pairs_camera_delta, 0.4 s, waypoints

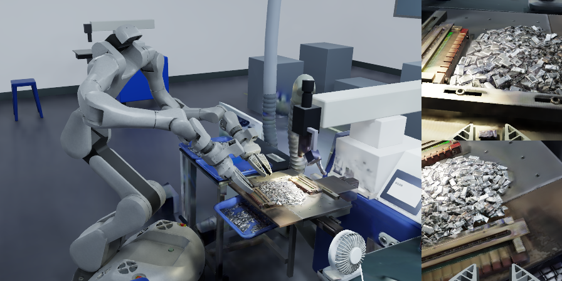R 147 182 1632, 65 65 40, 7 47 -88, 24. L 250 145 1892, 49 72 -50, -83 20 -53, 21. Camera 811, 0 -94 -34

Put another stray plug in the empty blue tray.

R: position x=+0 y=+0 z=+0 rotation rx=-0.1 ry=+0.0 rz=+0.0 grip=+1 | L: position x=+9 y=+11 z=-9 rotation rx=-0.1 ry=+0.2 rz=-0.2 grip=+1
